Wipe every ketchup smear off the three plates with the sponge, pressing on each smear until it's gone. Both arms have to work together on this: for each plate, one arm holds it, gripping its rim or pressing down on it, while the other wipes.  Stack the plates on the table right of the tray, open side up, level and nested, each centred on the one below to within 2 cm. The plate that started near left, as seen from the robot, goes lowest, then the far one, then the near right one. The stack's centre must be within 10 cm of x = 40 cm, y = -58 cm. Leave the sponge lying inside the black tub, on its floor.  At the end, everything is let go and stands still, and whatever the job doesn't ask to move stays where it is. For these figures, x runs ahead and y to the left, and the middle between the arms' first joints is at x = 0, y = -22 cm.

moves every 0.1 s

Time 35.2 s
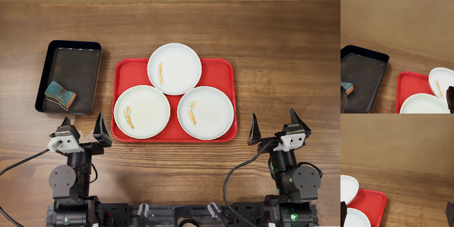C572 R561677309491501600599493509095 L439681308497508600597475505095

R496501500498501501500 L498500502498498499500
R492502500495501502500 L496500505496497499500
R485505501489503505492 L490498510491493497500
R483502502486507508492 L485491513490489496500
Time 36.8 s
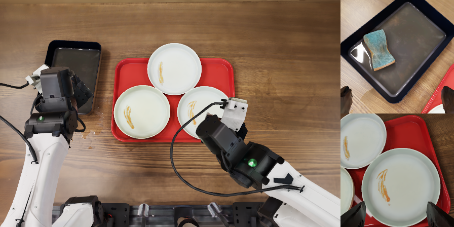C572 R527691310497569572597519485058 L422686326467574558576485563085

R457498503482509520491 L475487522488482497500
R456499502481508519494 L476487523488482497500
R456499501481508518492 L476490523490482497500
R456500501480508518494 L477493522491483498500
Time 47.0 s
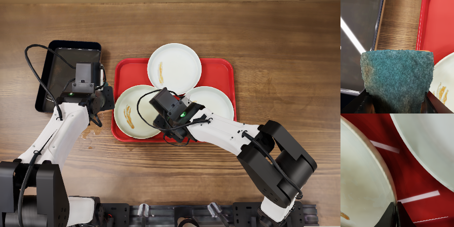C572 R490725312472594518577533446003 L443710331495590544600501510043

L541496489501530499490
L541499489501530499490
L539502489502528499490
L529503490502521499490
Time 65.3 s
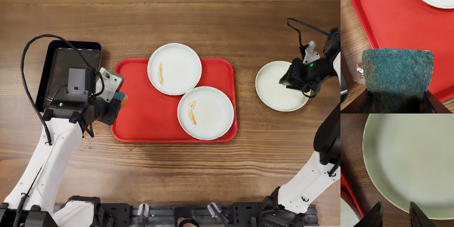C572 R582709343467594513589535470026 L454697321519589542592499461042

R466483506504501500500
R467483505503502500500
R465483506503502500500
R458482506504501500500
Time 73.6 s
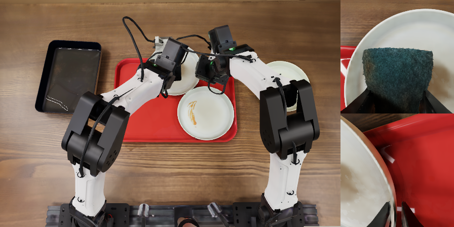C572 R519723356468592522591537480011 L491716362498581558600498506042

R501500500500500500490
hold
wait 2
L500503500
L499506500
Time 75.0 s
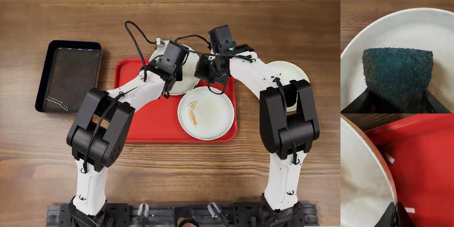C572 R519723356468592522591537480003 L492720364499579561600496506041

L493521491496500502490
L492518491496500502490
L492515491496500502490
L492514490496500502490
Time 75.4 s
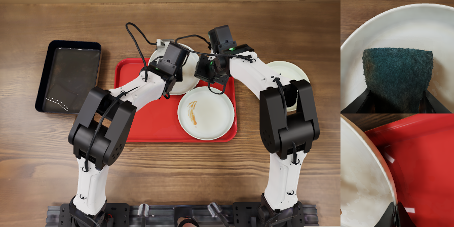C572 R519723356468592522591537480003 L492722364499579561600496506041

L492514490496500502490
L492514490496500502490
L492514490496500502490
L492513491496500502490
L493511492496500502490
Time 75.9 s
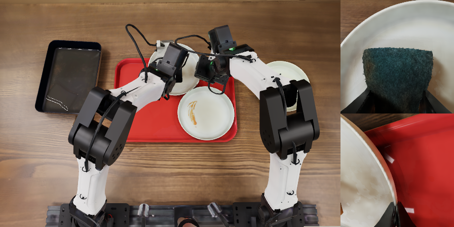C572 R519723356468592522591536480003 L492722364499579561600496506041

L494510493496500502490
L494509493497500502490
L494508494497500502490
L495508494497500502490
L495508494497500502490
L497507493497500502490
L500507492497500502490
L505506490497500502490
L509505488
L512504488
L517504488
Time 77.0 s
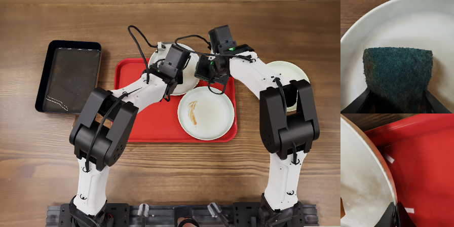C572 R519723356468592522591536481003 L492723363497579561600499506041

L521504489
L525503491498501498490
L526502493498501497490
L526501495498501496490
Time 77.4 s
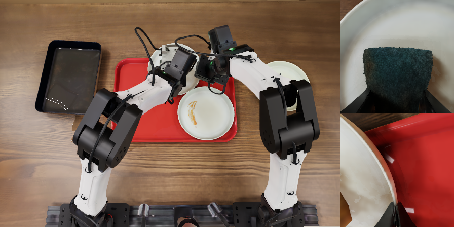C572 R519723356468592522591536480003 L494723360493580560600503508041

L523493494498502495490
L520485495499502495490
R499500500 L516470495499502495490
R499499501 L514455496501502495490
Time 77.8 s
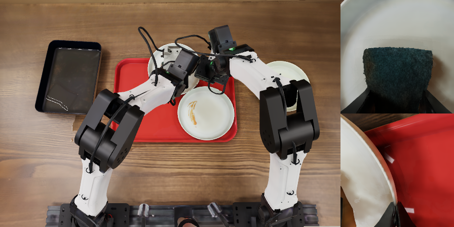C572 R519724356468592521591536480003 L495723357492582556600505508041

L514455499503502494490
R498498505 L507448499506502493490
R497497508 L500441497507502493490
R497496510 L494439494507501493490
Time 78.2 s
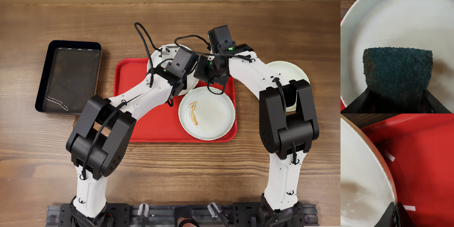C572 R519723355467592520591537479003 L493718354492584554600505507041

R497493511 L489441492507502494490
R497490510 L483445491506502495490
R496488510503498499498 L481449491505502496490
R496490509503498500498 L490455496506502495490
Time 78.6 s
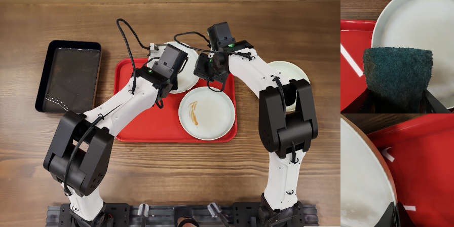C572 R519722357468593520591536478003 L486705349494584554600503507041

R496479508503498500498 L492458496506502495490
R496468506503498500498 L490459493505502496490
R495466509504498501498 L494464496505502496490
R494468511506497501498 L500467502507502496490
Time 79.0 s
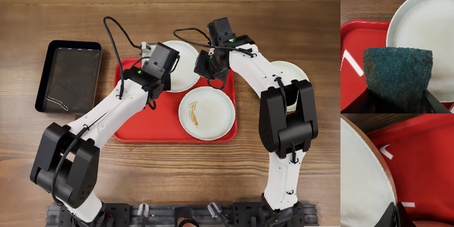C572 R519718356470594517591534476003 L482700346494584554600502508041

R495470510507497501498 L504474503506503496490
R495472509507497501498 L505477503505502497490
R495471508506497501498 L505476504506502496490
R495470509507497502498 L505475505506502496490
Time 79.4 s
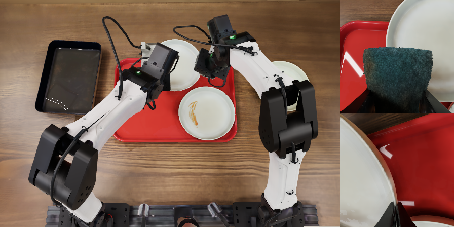C572 R519717356470594516591533476003 L482700345495584554600502507041

R494472510508497502498 L505478505506502496490
R495475509507497502498 L504484505504501497490
R495475509507497502498 L503491504
R495475509508497502498 L502494504
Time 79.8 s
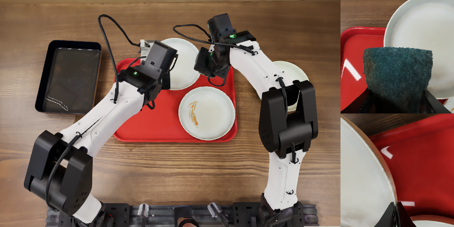C572 R519715357470594517591534476003 L482696346498582557600499505041

R496476509507497501498 L502494504
R496478507507498501498 L502495504
R497484505505498501498 L501496503
R498493502503498500498
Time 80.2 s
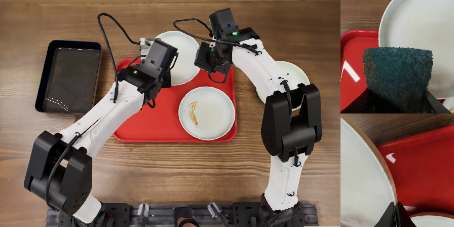C572 R518709359468592522591536478003 L483694346498581558600498505041

R498500501
R498502500
R499502500
R499502500
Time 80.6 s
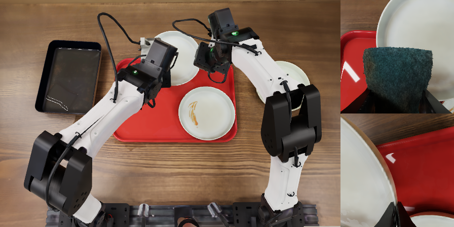C572 R518709359468592522591536480003 L483694347498581558600498505041

R500502501
R500502500
R500502500
R500502500
R500502500
R500502500
R500502500
R500502500
R500502500
R500502500
R500502499
hold
R500502499
R509502498
R517502496498501500498
R530502492
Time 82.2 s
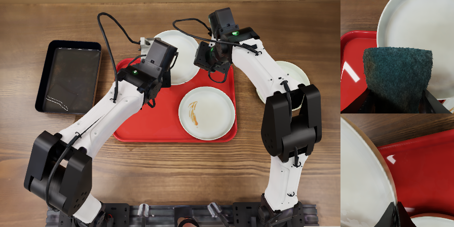C572 R518709359468592523591536481003 L483694347498581558600498505041

R543502489497502500498
R546500487497502501498
R544495486498501502498
R541494483497499502498
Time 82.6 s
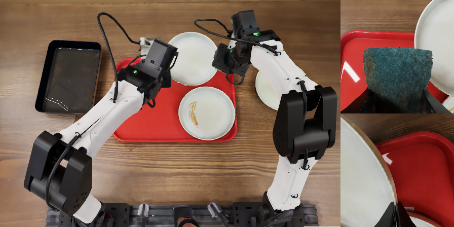C572 R534711358471593522590534475003 L483694347498581558600498505041

R542495482496499502498
R529497485497498503498
R529498484498498503498
R532497482497499503498
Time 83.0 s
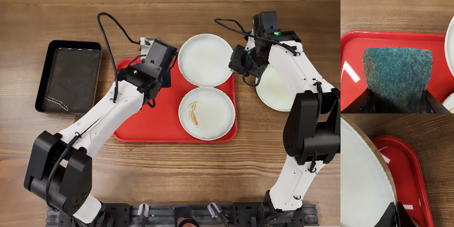C572 R546710355471594520590534473003 L483694347498581558600498505041

R538496480497499503498
R530496485498499503498
R530497484498499503498
R531497482497499503498
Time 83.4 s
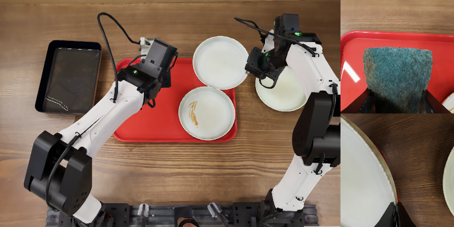C572 R556710353471594519589534470003 L483694347498581558600498505041

R536497481497499503498
R529496485498499503498
R528496486499499503498
R530495486499499503498
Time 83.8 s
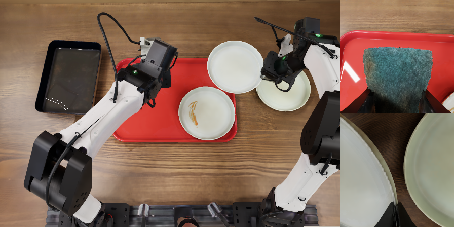C572 R568711350471594516589533468003 L483694347498581558600498505041

R536495486499499503498
R529495490500499503498
R529495493500499503498
R531496492499499503498
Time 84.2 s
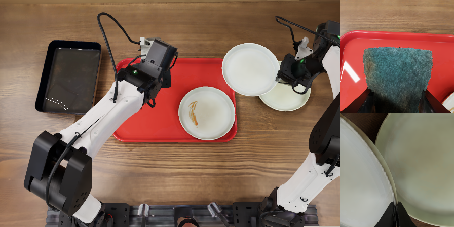C572 R579709347471595515588532466003 L483694347498581558600498505041

R536499491499499504498
R529504492498500504498
R528508491497499504498
R530508490497499504498
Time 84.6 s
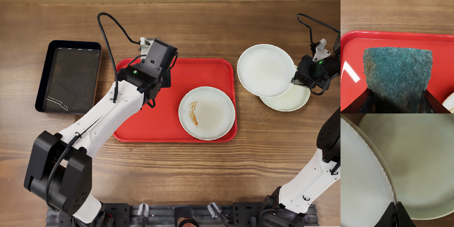C572 R592708344471595515588532464003 L483694347498581558600498505041

R533509491498499504498
R537513489498500504498
R533517490499499504498
R524517491499498504498
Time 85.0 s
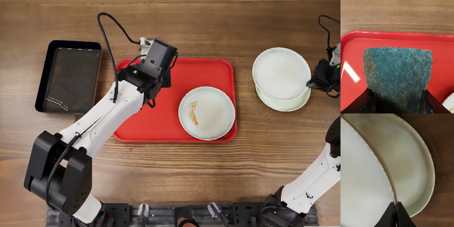C572 R604711342471595514587532462003 L483694347498581558600498505041

R518518492498498504498
R513517493499498503498
R510518493499498503498
R507515493498499504498
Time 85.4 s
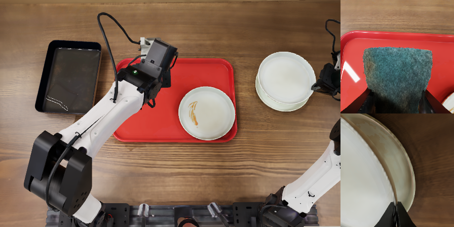C572 R609714341470595514587532463003 L483694347498581558600498505041

R504517494498499504498
R502517495498499503498
R501516496499500503498
R501516494499500503498
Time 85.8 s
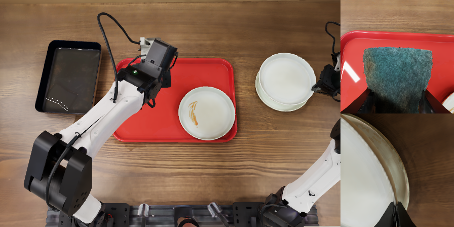C572 R610716342471595514588532464003 L483694347498581558600498505041

R499517492498500504498
R497519489496500505498
R496522488495500505498
R496521488496500505498
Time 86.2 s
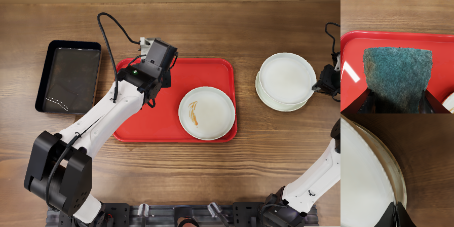C572 R611717342472595515588532465003 L483694347498581558600498505041

R495518488496501505498
R495515488496501505498
R496514489496501505498
R496513489496501505498
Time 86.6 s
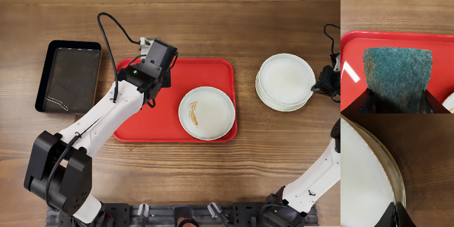C572 R611719342471595515588532465003 L483694347498581558600498505041

R496513489496501505498
R496512490497500504498
R496507494498500503498
R497502498
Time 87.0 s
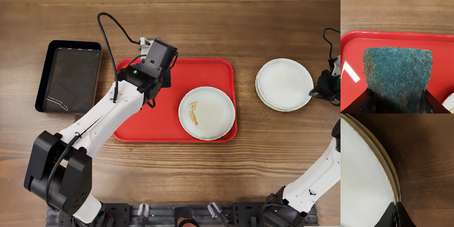C572 R610722339469594512587533463003 L483694347498581558600498505041

hold
hold
hold
hold
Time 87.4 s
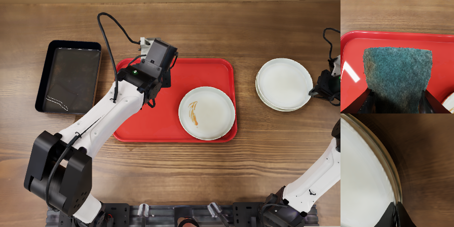C572 R610722340468594512586534463003 L483694347498581558600498505041

hold
R500500500500500500514
R500500500500500500512
R500500500500500500508
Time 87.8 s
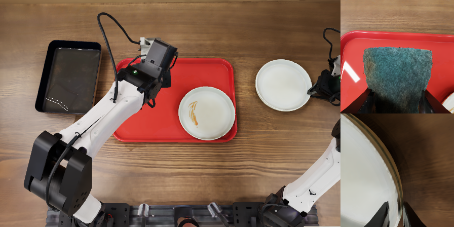C572 R609722340468594513586535463014 L483694347498581558600498505041

hold
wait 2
R502496499
R504492498
R509478497500500499510
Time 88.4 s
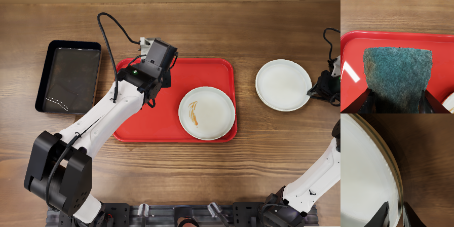C572 R609721338466593511586535463016 L483694347498581558600498505040

R514465499501499499510
R510458504505496497508
R502459506507492497500
R483466505508486498500
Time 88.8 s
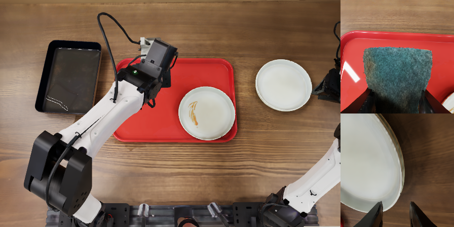C572 R610715336464593508586537464026 L483694347498581558600498505040

R472468509511481497500
R472471510511483497500
R464474507510482499500
R461479504509481500500
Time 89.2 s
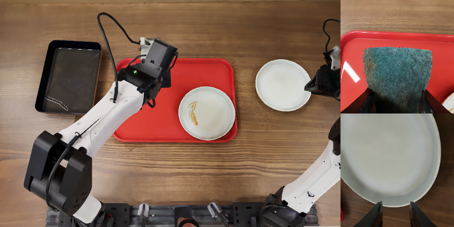C572 R603710338463592508590538481026 L483694347498581558600498505040

R466481503508483500500
R463480504509482500500
R461479504509481500500
R465480503509483499500
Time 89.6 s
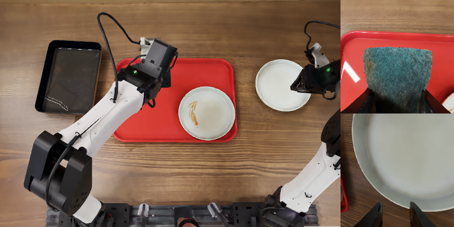C572 R590708338459591503591541501026 L483694347498581558600498505040

R462479504509482500500
R460479503509481500500
R466481503509483500500
R462481502509482501505
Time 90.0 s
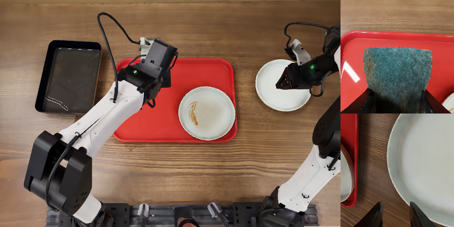C572 R578706339458591500589541520027 L483694347498581558600498505040

R461480502509481501505
R465481502508484501500
R462480501508483501500
R460479501509481501500
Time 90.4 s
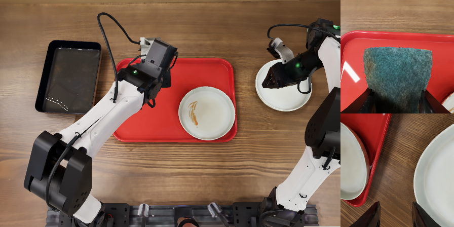C572 R567705340457590496583541537030 L483694347498581558600498505040

R465480501509484501500
R462478502510482502500
R461477503510482502500
R466477503509484502500
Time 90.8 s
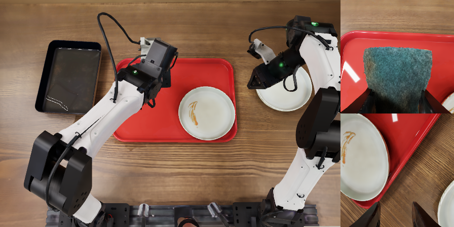C572 R555704339456590491574541554031 L483694347498581558600498505040

R463476506511483502500
R461476508511481502500
R465478507510483502500
R466487507509484503500
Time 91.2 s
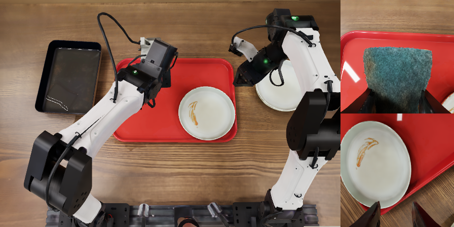C572 R544700340457590489562538569031 L483694347498581558600498505040

R471497505507486502500
R477500505505489502500
R484506505504493501500
R490509507504496501500
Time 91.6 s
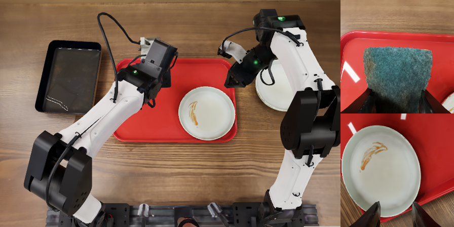C572 R538701340457589488554536576031 L483694347498581558600498505040

R493511505504497501500
R493513499
R493513497
R493509498
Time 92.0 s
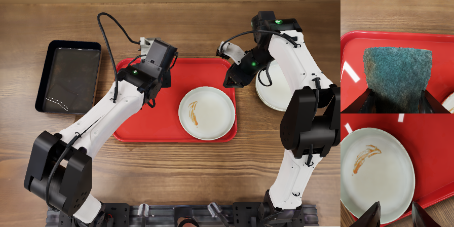C572 R538705341457590490553535577031 L483694347498581558600498505040

R494508498
R494509498
R494510498
R494510498
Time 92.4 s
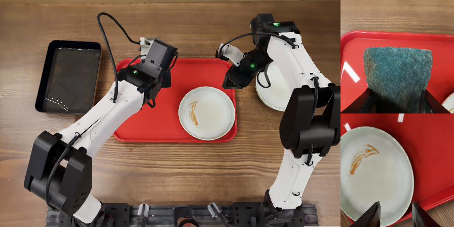C572 R538707341457590490553535577031 L483694347498581558600498505040

R495507498
R495505498
R494503498
R494502498
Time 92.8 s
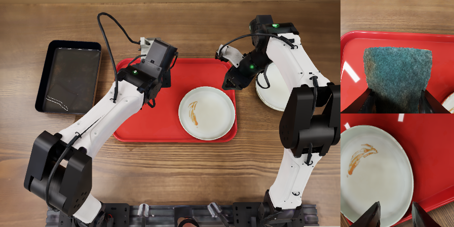C572 R538708341457590489553535577031 L483694347498581558600498505040

R495501498
R494501499
R495501499
R497501499
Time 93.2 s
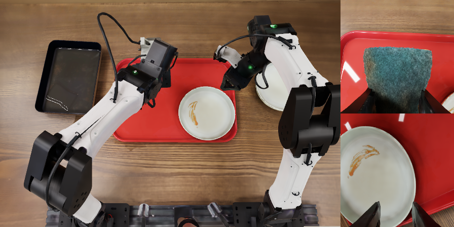C572 R537709341457589489552535578031 L483694347498581558600498505040

hold
hold
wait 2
R501505501 L506504496499501501490
R501510500 L513508492
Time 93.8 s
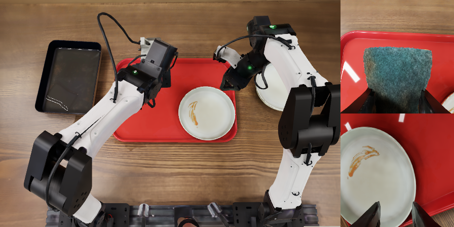C572 R536709341456589489552535578031 L483694347498581558600498505040

R501518499 L523514485497502501490
R501522498 L531520479495502501490
R501523498 L532523477494502501490
R501521497 L531524477493501502490
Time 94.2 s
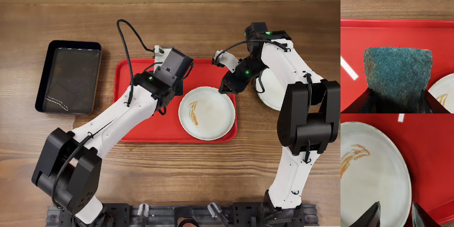C572 R536717341456589490552535578031 L493698341501584555600499501040

R501519498 L531522477494501502490
R501518498 L534521477494501501490
R501513498 L524514484496500501490
R500510499 L524515485497500501490
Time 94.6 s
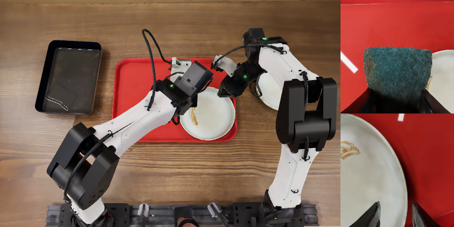C572 R536722340456589489552535578031 L502704334501587550600500498040

R500507501 L525517484497500501490
R499507502 L527519481496501501490
R499506501 L520516484497500501490
R499504502 L515514488
